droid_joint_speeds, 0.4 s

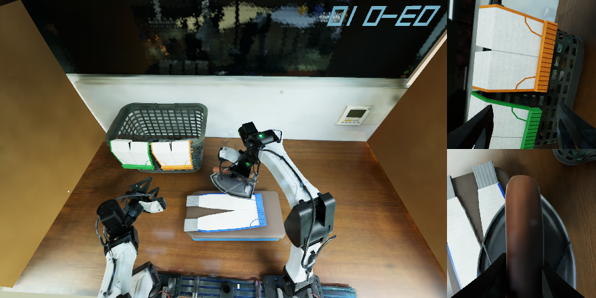R joints 21 107 106 -75 -23 -49, 353 -41 221, 8 45 -89, 96 -28 -6, 29. L joints 27 52 17 23 46 86, 306 270 215, 94 -32 -14, -20 -17 -96, 58. Camera -63 -19 862, 65 2 -76, 1 -100 -2

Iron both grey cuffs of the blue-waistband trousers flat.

[-0.27, -0.10, -0.16, 0.10, 0.04, 0.10, 1.00, -0.59, -0.37, 0.08, -0.48, -0.76, -0.33, 0.45]
